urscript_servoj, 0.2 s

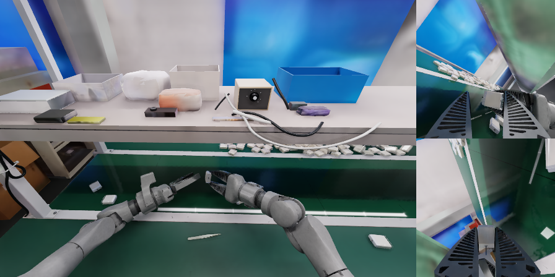R joints -59 -14 -10 -105 131 -16 -33, 577 13 114, 70 65 -31, -52 16 -84, 37. L joints 41 35 25 -65 -65 3 -58, 577 93 124, 55 -83 7, -69 -41 60, 71. Base. Camera 50 24 658, 84 1 -54, 0 -100 -1
servoj([-1.0215, -0.2474, -0.1809, -1.8293, 2.2856, -0.2848, -0.5680]) # right
rq_move(177) # right
servoj([0.7223, 0.6158, 0.4364, -1.1390, -1.1290, 0.0474, -1.0192]) # left
rq_move(104) # left
set_base([0.000, 0.000, 0.0000])

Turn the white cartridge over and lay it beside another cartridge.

servoj([-1.0356, -0.2897, -0.1998, -1.8674, 2.1773, -0.2928, -0.5377]) # right
rq_move(189) # right
servoj([0.7929, 0.6816, 0.4333, -1.2675, -1.1454, 0.0212, -0.9110]) # left
rq_move(102) # left
set_base([0.000, 0.000, 0.0004])
